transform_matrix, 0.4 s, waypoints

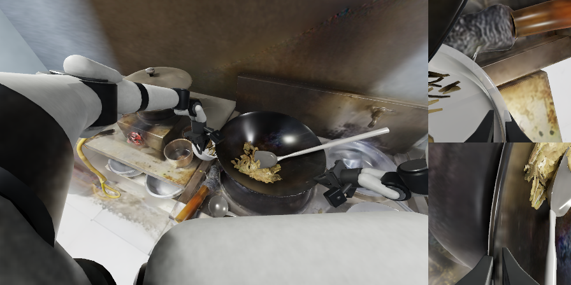R 351 -309 159, 44 40 -80, 61 53 60, 6. L 485 112 180, -34 2 -94, -70 67 27, 7. Base. Camera 65 55 678, 68 0 -73, -3 -100 -3
right matrix: -0.660 0.607 0.443 0.351 0.751 0.525 0.400 -0.309 0.010 0.597 -0.802 0.159; gripper: 0.006
left matrix: -0.629 -0.697 -0.344 0.485 -0.746 0.665 0.017 0.112 0.217 0.267 -0.939 0.180; gripper: 0.007
base: 0.000 0.000 0.000

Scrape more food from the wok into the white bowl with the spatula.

right matrix: -0.565 0.672 0.478 0.333 0.825 0.457 0.333 -0.295 0.005 0.583 -0.813 0.163; gripper: 0.000
left matrix: -0.622 -0.706 -0.339 0.485 -0.753 0.658 0.009 0.111 0.217 0.261 -0.941 0.181; gripper: 0.000
base: 0.000 0.000 0.002
